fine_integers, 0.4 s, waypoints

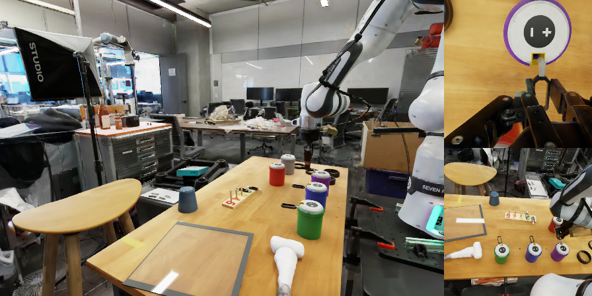R 371 -159 123, -1 1 -100, -8 100 2, 19. Camera 251 832 426, 46 -86 -23, -88 -48 -1
37064,-15911,12306,1275,-31286,-229,1935

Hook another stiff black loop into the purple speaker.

37296,-16206,10487,1311,-31385,1,0
